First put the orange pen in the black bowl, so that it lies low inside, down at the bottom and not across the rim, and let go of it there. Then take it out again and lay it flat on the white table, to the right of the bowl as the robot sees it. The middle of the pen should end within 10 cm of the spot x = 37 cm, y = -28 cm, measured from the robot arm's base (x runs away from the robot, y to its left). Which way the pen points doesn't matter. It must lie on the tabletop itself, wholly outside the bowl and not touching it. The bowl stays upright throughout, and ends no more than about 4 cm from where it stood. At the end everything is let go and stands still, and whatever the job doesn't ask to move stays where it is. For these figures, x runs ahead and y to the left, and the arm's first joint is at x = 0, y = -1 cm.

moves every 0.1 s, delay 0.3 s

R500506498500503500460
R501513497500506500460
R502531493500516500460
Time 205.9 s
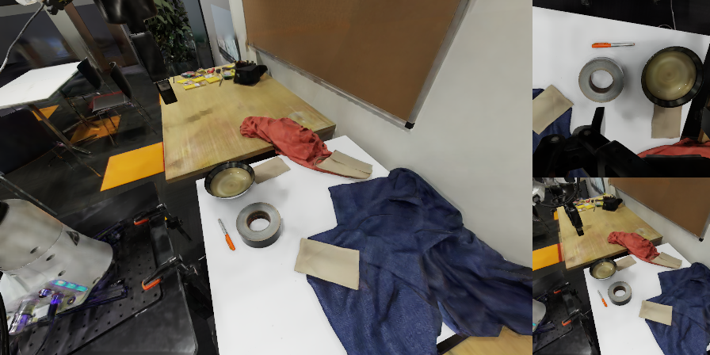C545 R453542346499600501452498588088e352462282

R504548489500525500460
R505566484500534500469
R505578482499539500479
R504584483499543500489
R503587484500544500500
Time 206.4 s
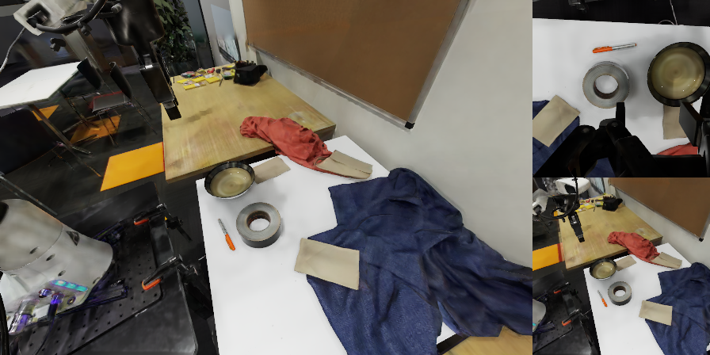C545 R454551344499600501466498594049e353462283

R503587485500545500500
R503587486500546500500
R503587487500546501500
R503588489500546501500
R503588491500545501500
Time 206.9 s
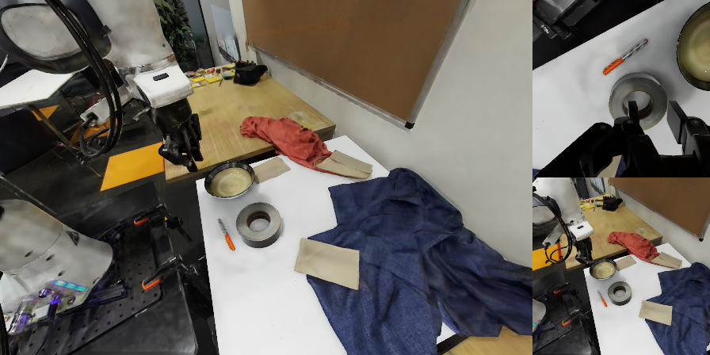C545 R455578338500600501512499599033e359459291

R504589493500544502500
R503583496499540502500
R504578498499537502500
R505565500500526502500
R507555501500517502500
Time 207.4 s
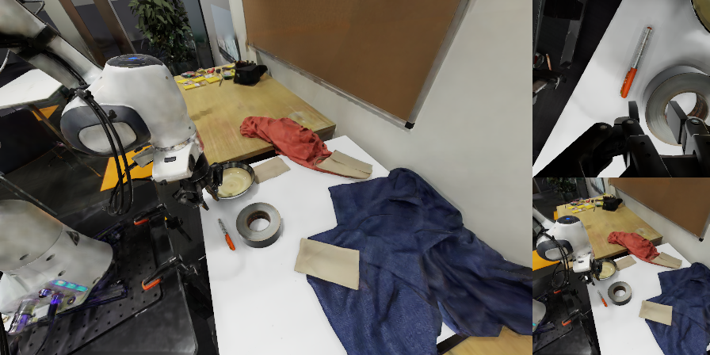C545 R456609333502600501564498577033e384458303

R507540502500509501500
R507529503500504500500
R506516503
R505508502
R505502501
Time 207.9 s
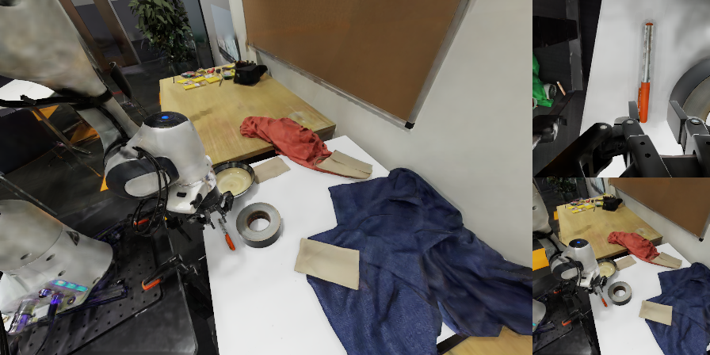C545 R456633332499600501585500553033e414467310

R505500501
R504499501
R503499501
R502500501
hold
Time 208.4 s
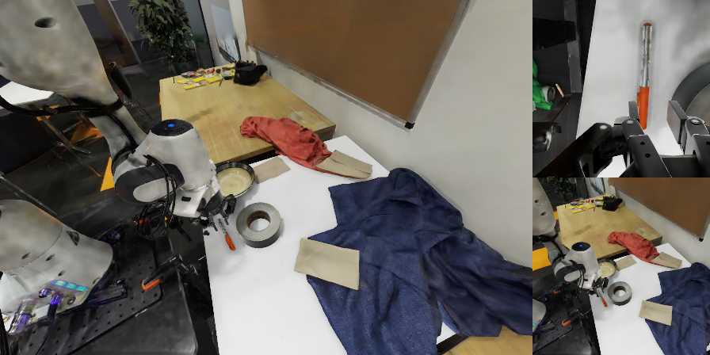C545 R456636332499600501585500552033e418470312

hold
hold
hold
hold
R497501505
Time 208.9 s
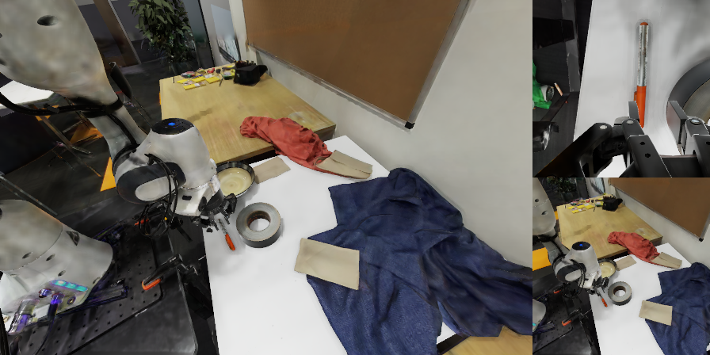C545 R457636332500600501586500552033e418470313

R493501510
R488507519500501500500
R484513525
R485523522
R488531516500502500500
R494534507
R499534502
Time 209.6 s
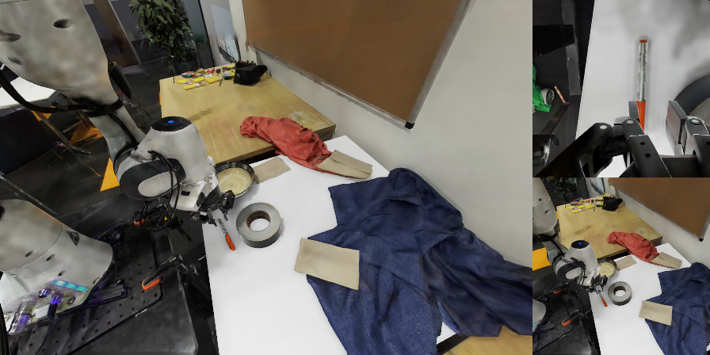C545 R454638338500600501585500552033e418472316

R502529499
R504525499
R504518500
R503514500
R502509500
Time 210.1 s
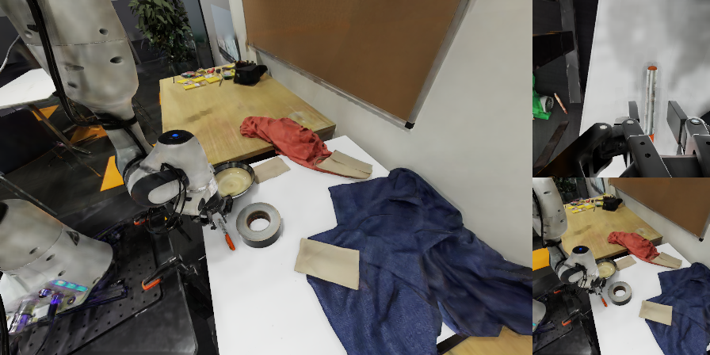C545 R451648341500600501586500551033e425480325

R501505500
R501503500
hold
hold
hold
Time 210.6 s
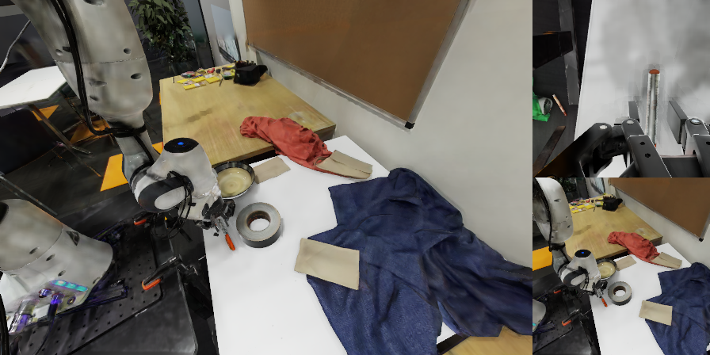C545 R451653341500600501586500551033e429484327

hold
hold
hold
hold
hold
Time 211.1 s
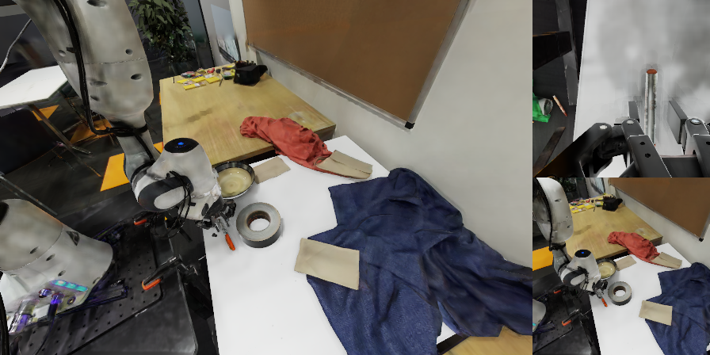C545 R452653341500600500587500549033e429485328

hold
hold
R499499500500500501467
R499499500500500501467
R499499500500500501470
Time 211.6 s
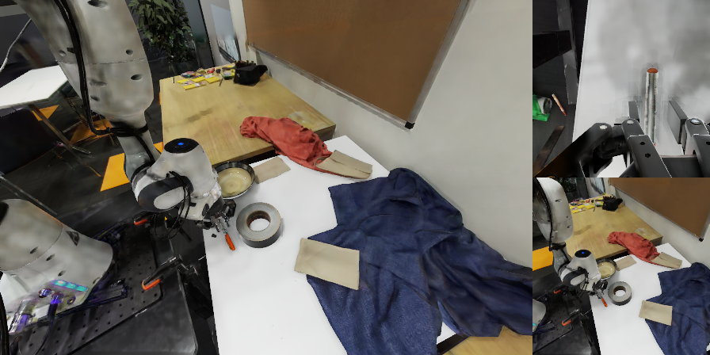C545 R452653340500600500586500550033e429485328

R499499500500500501481
R500499499500500501490
R500499499500500500490
R500499499500500500490
hold
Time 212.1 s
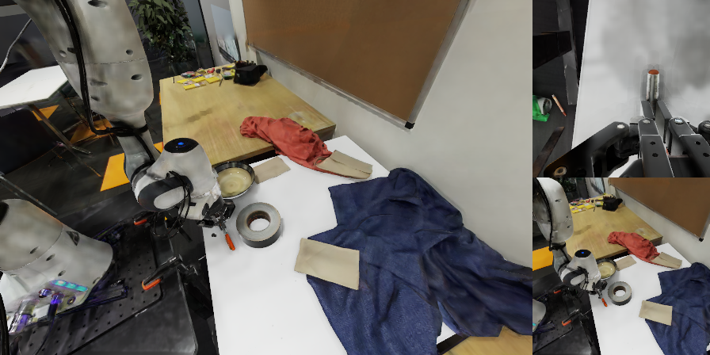C545 R452653341500600500586500551010e429485328

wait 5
R500493499
R500487499
R500469499
R499453500
R498434505
R497420509
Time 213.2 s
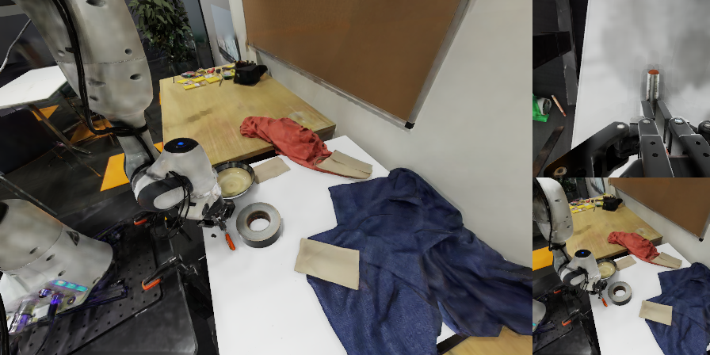C545 R452652341500600501586499551010e427483327

R495427529
R494440546
R493464563
R492484574
R495501582
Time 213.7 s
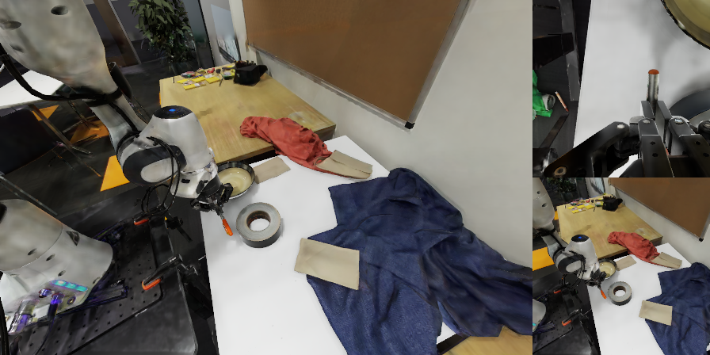C545 R453635344500600501586500551010e414470318

R498511585499503501490
R500519581499503502490
R501525577498503502490
R502527566498503502490
R503527557499503501490
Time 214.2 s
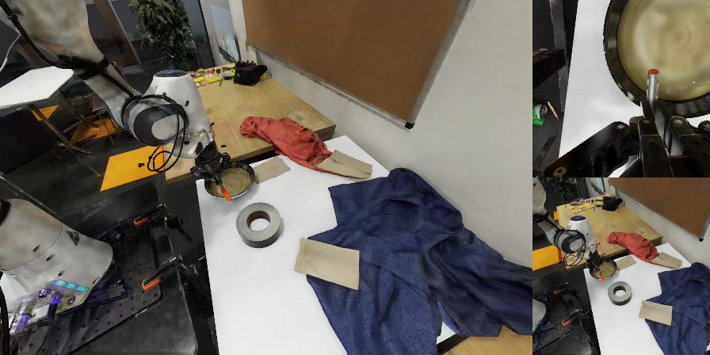C545 R451625368501600501585498553010e405466321

R503523542499503501490
R503519530499503501490
R502514519498503501490
R501510513498503500490
R500507510499503500490
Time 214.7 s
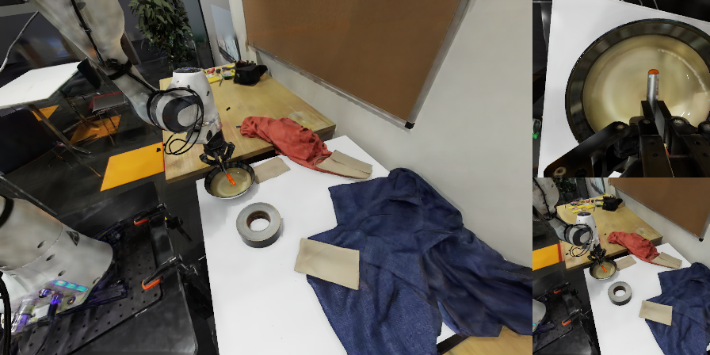C545 R451630390500600502585499553009e410474333

R499506508499503500490
R499506507499503500490
R499506507499503500490
R499505506
R500504504
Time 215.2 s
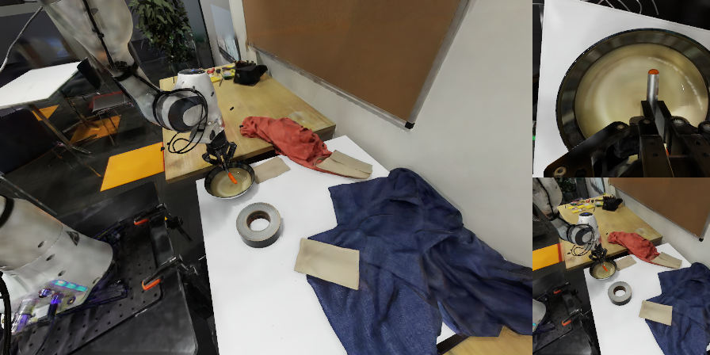C545 R452632393500600501585500552009e411476336

R501503502
hold
hold
R500499498
R499498499
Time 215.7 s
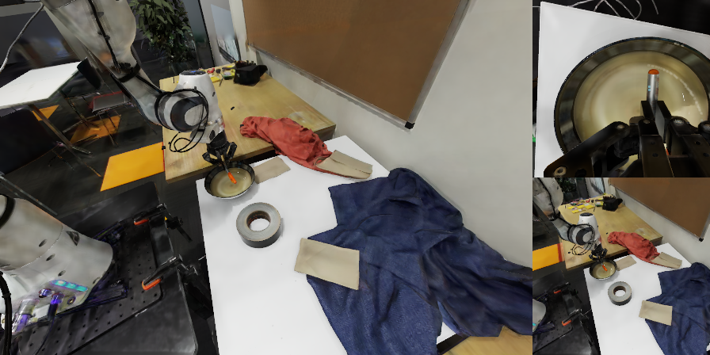C545 R451634395500600500586500550009e411477338

R499498499
R499498499
R499498499
R499498499
R499498499
R499498499
R499498499
R499498499
R499498499
R499498499
R499498499
R499499499
R499499499
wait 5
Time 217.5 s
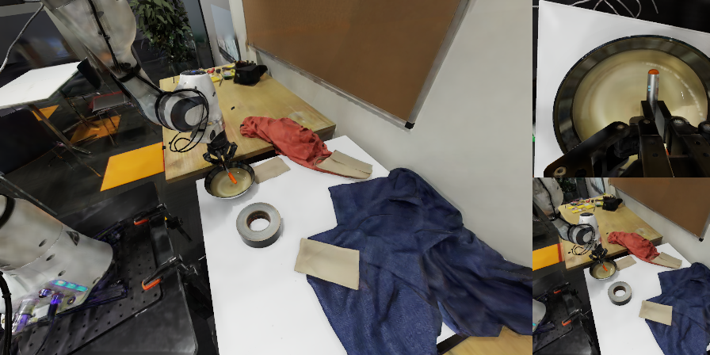C545 R452633395500600500587500550009e411477338

R499507499
R498514498
R498524498
R499533499
R501537502
R503538503
R506533505
R509528506
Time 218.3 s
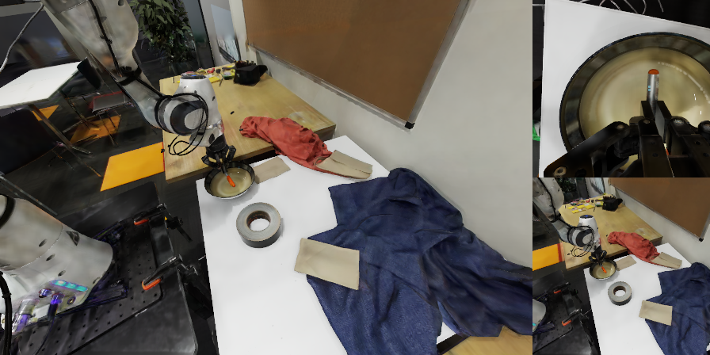C545 R450637393498600499586502550009e412478339

R510521508
R510517508
R509513508
R508511508
R508511507
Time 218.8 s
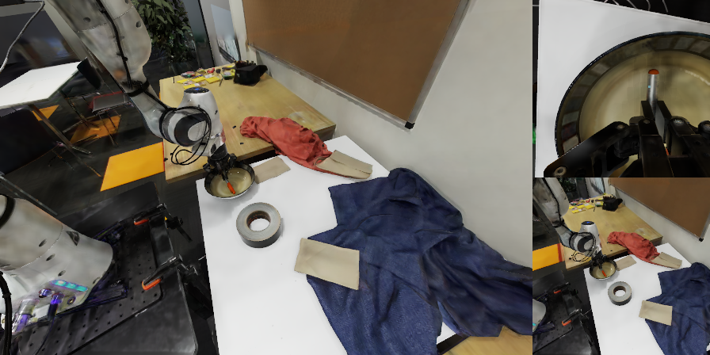C545 R449644392497600499587503550009e416483342

R508511507
R507510505
R504508504
R503505502
hold
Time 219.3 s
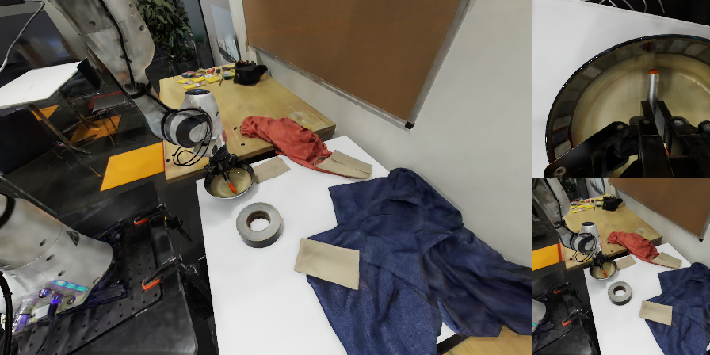C545 R450645393499600500587501550009e416484343

hold
R499498499
R499498499
R498498499
R498498499
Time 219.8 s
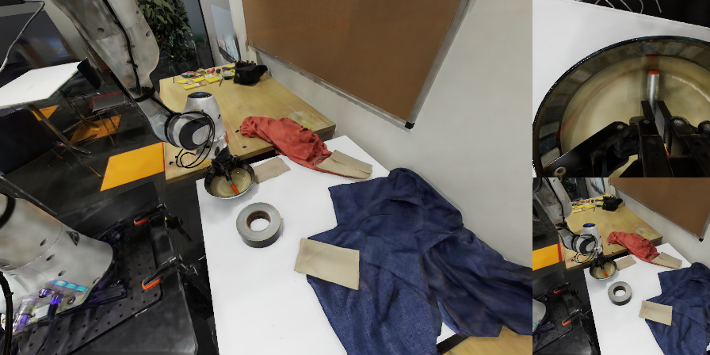C545 R451648394500600500586500550009e417487345

R498498499
R499498499
R499498499
R499498499
R499498499
R499498499
R499498499
R499498499
R499498499
R499498499
R499498499
R499498499
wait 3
R500501500500500500530
R500501500500500500530
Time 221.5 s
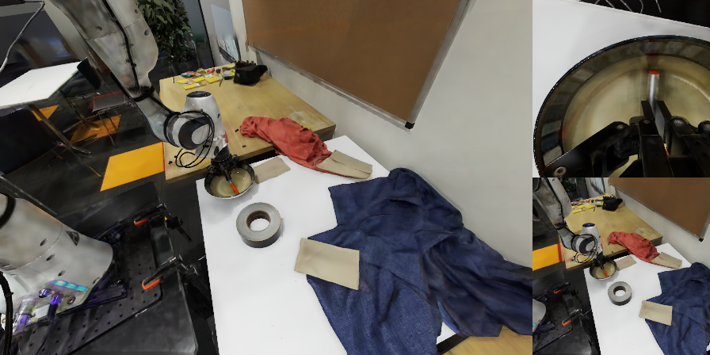C545 R451647394500600500586500550009e416486345

R500501500500500500530
R500501500500500500520
R500501500500500500510
hold
hold
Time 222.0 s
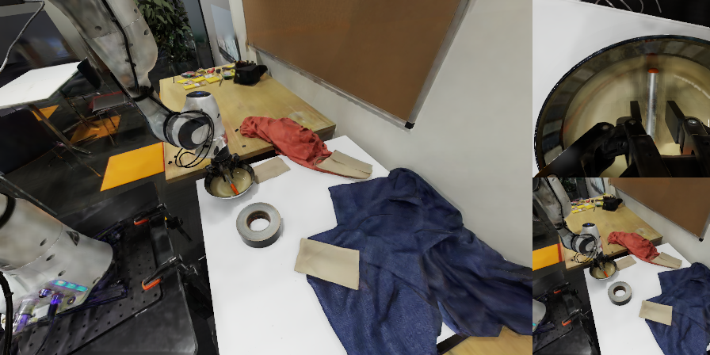C545 R451647394500600500586500550034e416486345

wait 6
R500497500
R500493500
R503485496
R504476493
R506472487
R507470482
R506475483
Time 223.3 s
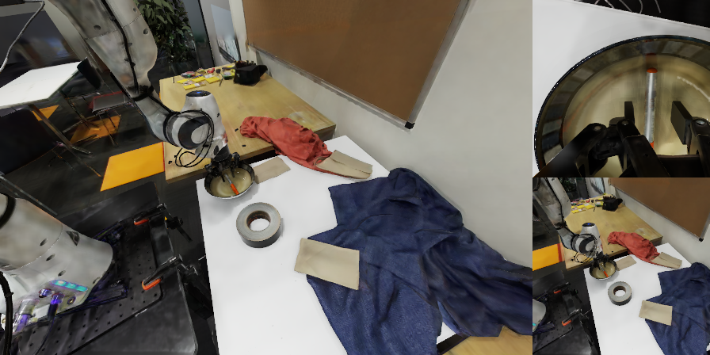C545 R451647394500600501586500550040e416486345

R504481485
R500487490499498502500
R498492493499498502500
R497495496499498502500
R498496497499497501500
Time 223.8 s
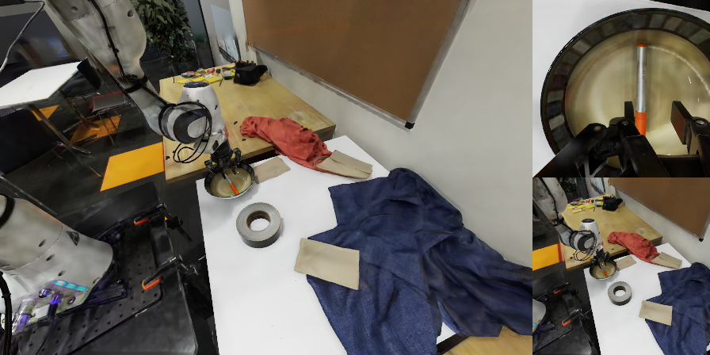C545 R454639390501600501587498548040e414480339

R498496497499498501500
R499496497
R499496498
R499497499
R499498499
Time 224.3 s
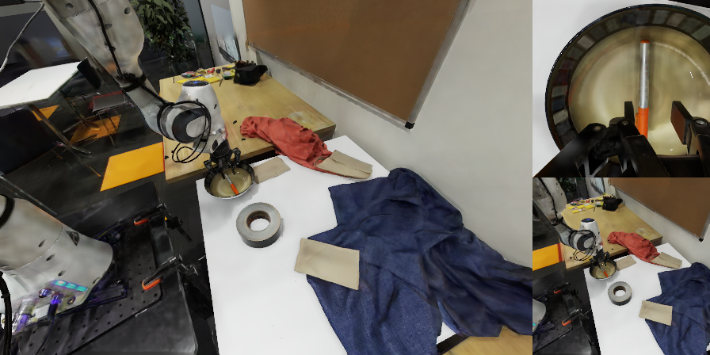C545 R454638389501600501587499549040e414479338

hold
hold
hold
hold
hold
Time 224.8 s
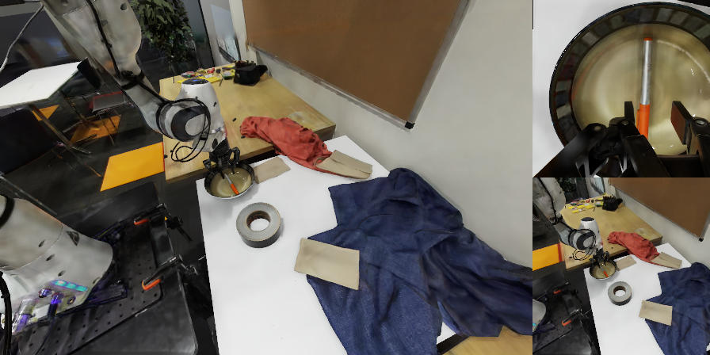C545 R454637388501600500586500550040e413478337

hold
R500507501
R500513501
R500521501
R501528502
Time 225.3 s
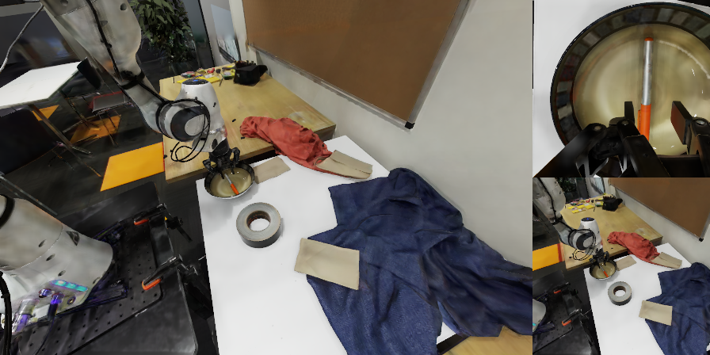C545 R453637388500600500587500550040e414478338

R502530503
R505530505
R507527507
R508523508
R509518508
R509514507
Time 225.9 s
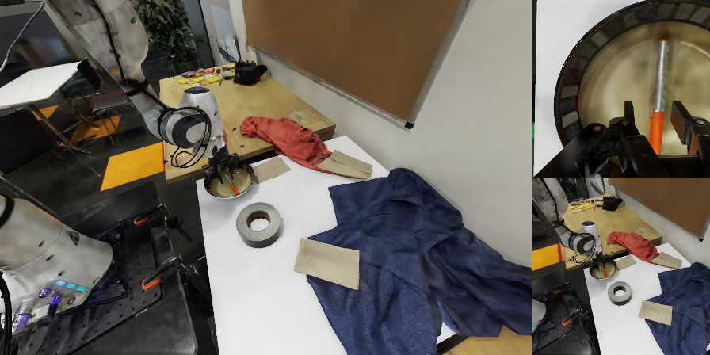C545 R451643387498600499587502550040e416481340

R509512506
R508510506
R508510506
R508509506
R508509506
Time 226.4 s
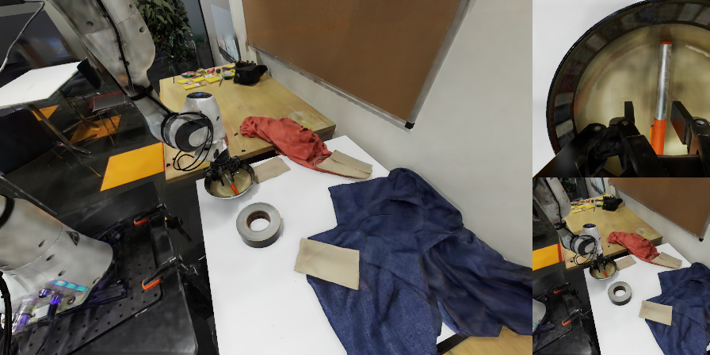C545 R451646387498600499587502550040e417484342

R507509504
R504507503
R502504502
R500501502
hold
R500498500
